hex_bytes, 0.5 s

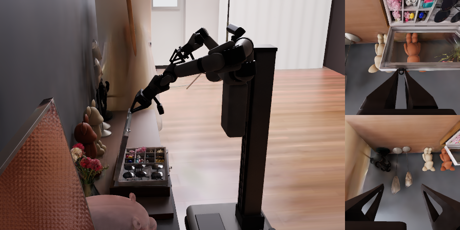R -2 439 2063, -78 62 -8, 8 -2 -100, 89. L -179 560 1602, -70 71 -4, 5 -1 -100, 14. Camera 838, 0 34 94, 100 0 0

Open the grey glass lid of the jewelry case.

80080080080080080001A71C8098977F09577FFE50
